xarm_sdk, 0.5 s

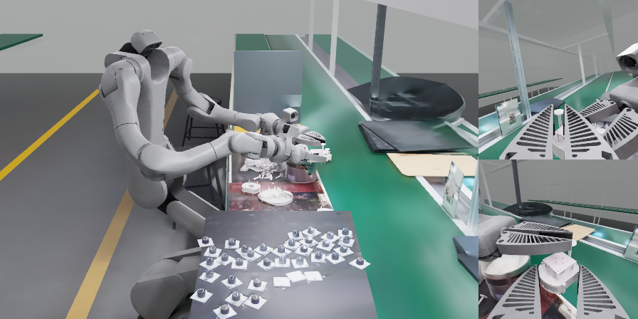R 591 164 155, 45 82 -35, 89 -46 4, 74. L 607 181 209, 79 -61 3, -60 -78 -15, 17. Camera 963 -1665 818, -32 88 -34, 94 35 0
right.set_servo_cartesian([591.1, 164.2, 154.9, 173.3, -69.4, 68.6])
right.set_gripper_position(522)
left.set_servo_cartesian([606.5, 181.2, 208.9, -79.2, -81.3, -138.6])
left.set_gripper_position(120)

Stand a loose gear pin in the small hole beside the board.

right.set_servo_cartesian([591.1, 164.2, 154.9, 173.2, -69.5, 68.7])
right.set_gripper_position(342)
left.set_servo_cartesian([607.4, 181.6, 196.9, -78.7, -81.3, -139.2])
left.set_gripper_position(76)
